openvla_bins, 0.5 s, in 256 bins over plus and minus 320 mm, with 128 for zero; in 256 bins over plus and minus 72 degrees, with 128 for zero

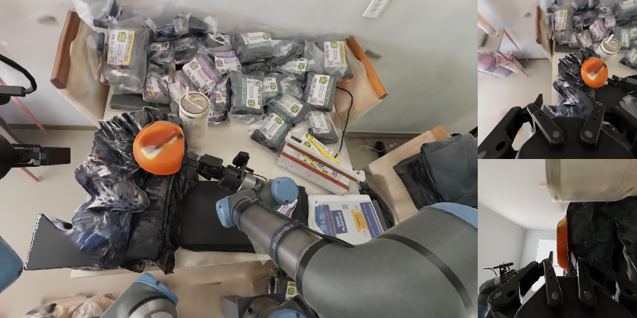R -150 -2 710, -88 -44 -16, -34 36 87, 42. L -366 -8 416, -24 -3 97, 97 1 24, 88. Camera 859, 18 -46 -87

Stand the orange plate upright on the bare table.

122 127 127 128 128 128 110 128 128 128 128 128 128 255
